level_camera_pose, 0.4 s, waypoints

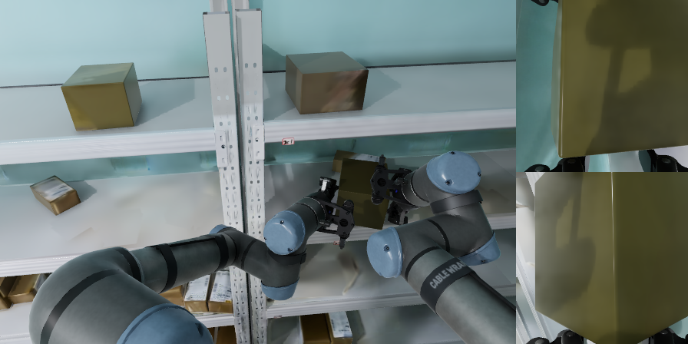R 332 554 681, 0 75 66, 20 -64 74, 48. L 193 554 713, 50 33 80, -9 94 -33, 47. Camera 696, -1 55 83, 100 2 0
R583639420500575566520436574048 L548639428550533580491594467047

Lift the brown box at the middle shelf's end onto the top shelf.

R585633413498575566520435574047 L551633420551532580491594468046
